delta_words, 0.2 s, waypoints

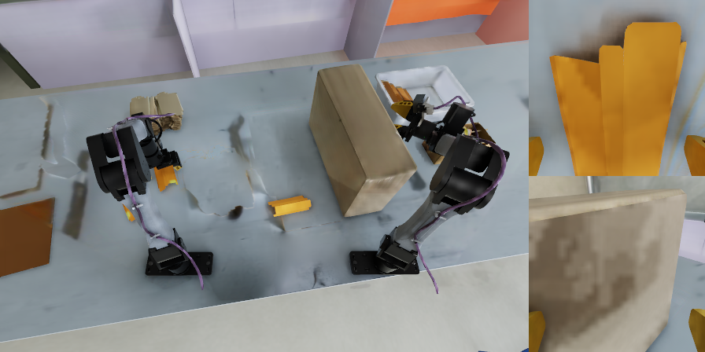R 388 673 603, -83 5 56, 56 3 83, 92. L -380 861 516, 0 100 -1, 93 0 37, 89. Camera 879, -1 87 50, 100 1 0

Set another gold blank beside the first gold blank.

R left 4 up 2 near 1 ccw 1 open 1 L right 3 down 9 near 3 tipaway 0 open 1
